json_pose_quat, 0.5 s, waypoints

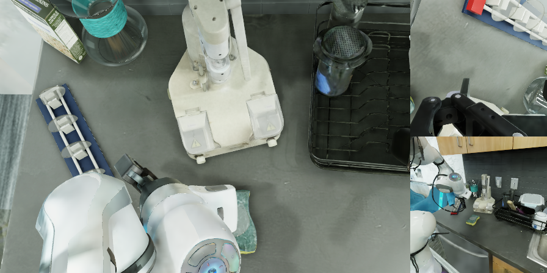R 496 169 116, 45 40 -80, 47 65 59, 87. Camera 323 -10 888, 31 11 -95, 3 -99 -10
{"arm": {"position": [0.496, 0.169, 0.116], "rotation": [0.155, 0.312, 0.896, 0.276], "gripper": 0.087}}

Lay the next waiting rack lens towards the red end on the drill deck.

{"arm": {"position": [0.531, 0.239, 0.126], "rotation": [0.079, 0.594, 0.737, 0.313]}}
